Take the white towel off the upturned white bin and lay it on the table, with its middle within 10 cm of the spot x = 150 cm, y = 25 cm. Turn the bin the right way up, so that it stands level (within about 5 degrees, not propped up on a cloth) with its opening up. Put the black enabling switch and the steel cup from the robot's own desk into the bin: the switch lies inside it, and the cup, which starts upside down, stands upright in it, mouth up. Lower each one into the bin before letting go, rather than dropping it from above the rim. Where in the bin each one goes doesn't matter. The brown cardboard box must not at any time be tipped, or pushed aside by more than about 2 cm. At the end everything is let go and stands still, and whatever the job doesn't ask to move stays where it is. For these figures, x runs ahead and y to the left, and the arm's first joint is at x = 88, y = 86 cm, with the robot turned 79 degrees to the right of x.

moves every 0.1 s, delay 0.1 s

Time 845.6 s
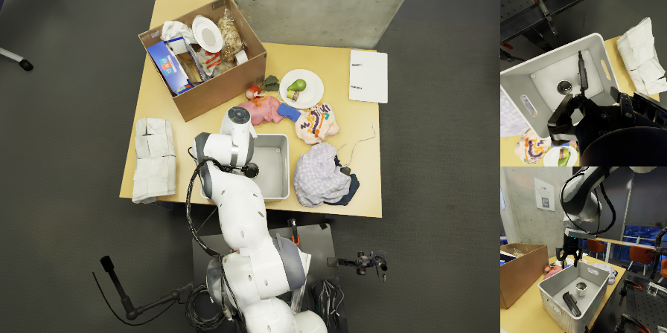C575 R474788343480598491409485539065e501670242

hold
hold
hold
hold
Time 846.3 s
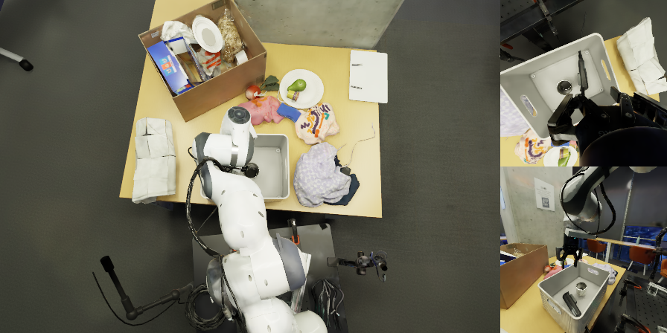C575 R474788343480598491409485539065e501670242

done
